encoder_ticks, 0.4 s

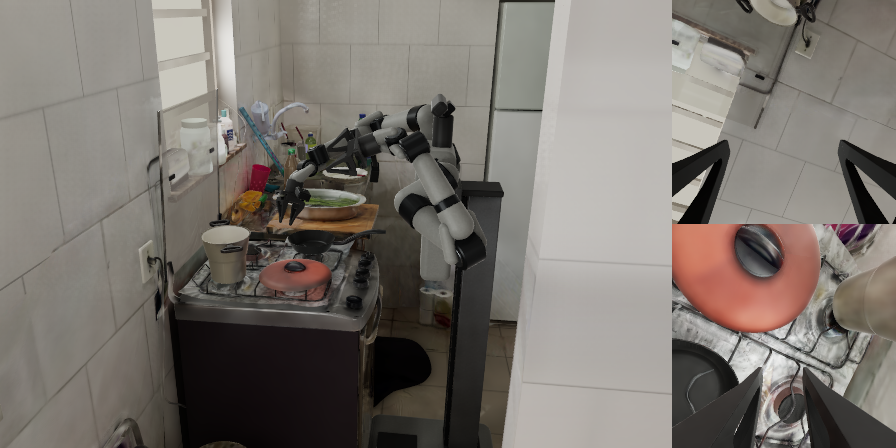R joints -67 45 -68 -106 1 12 -52, 473 -19 170, 18 43 -89, 82 44 38, 33. L joints 38 65 126 -141 15 -48 -72, 285 256 452, 93 -5 -37, -10 92 -38, 89. Camera 71 1790 832, 12 -93 -34, -99 -13 0
1291,2557,1277,846,2060,2186,1459,33,2481,2789,3476,441,2223,1506,1226,89

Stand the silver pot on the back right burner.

1288,2443,1319,920,2107,2287,1416,34,2481,2789,3476,441,2223,1506,1226,90
